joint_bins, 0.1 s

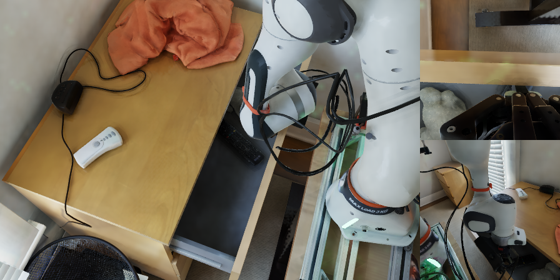R joints -18 28 -9 -160 16 180 -42, 239 -189 -72, -17 -2 -99, 1 100 -2, 0. Camera 226 430 1001, 15 -44 -89, -94 -33 0

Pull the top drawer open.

128 128 126 125 127 129 127 1
